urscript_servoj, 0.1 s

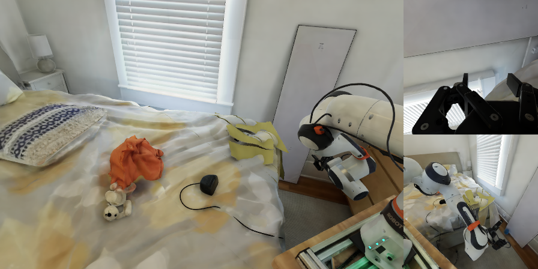R joints 10 94 -37 -108 -157 89 144, 529 -371 -19, 95 -31 -5, 2 22 -97, 70. Camera -68 646 712, 75 -35 -56, -40 -91 4
servoj([0.1725, 1.6464, -0.6412, -1.8869, -2.7433, 1.5459, 2.5062])
rq_move(52)

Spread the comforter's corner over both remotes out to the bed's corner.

servoj([0.1613, 1.6523, -0.6276, -1.9038, -2.7186, 1.5107, 2.5013])
